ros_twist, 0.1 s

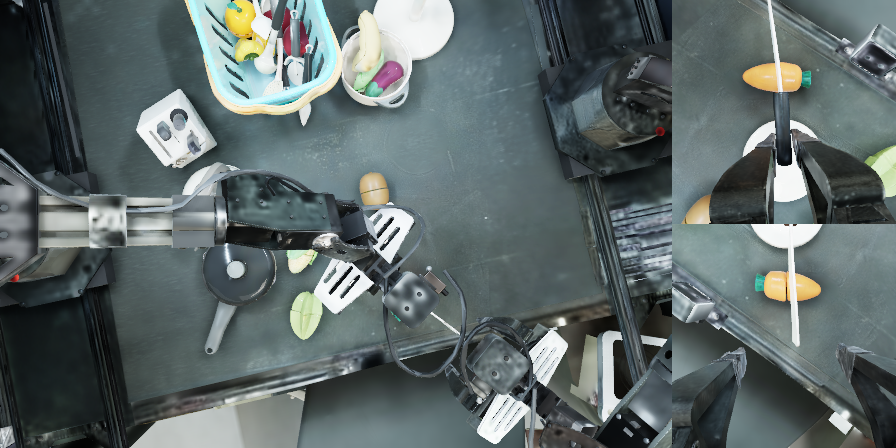R -291 -131 116, 40 33 -86, 63 -78 -1, 69. L -172 -44 107, -41 -32 -86, -60 80 -1, 11. Camera -118 20 727, 5 -2 -100, -22 -97 0

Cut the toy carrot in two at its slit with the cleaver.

right_twist: {linear: {x: 0.025, y: 0.025, z: -0.049}, angular: {x: 0.00, y: 0.00, z: 0.00}}
right_gripper: {position: 0.069}
left_twist: {linear: {x: 0.005, y: -0.001, z: 0.003}, angular: {x: 0.00, y: 0.00, z: 0.00}}
left_gripper: {position: 0.000}
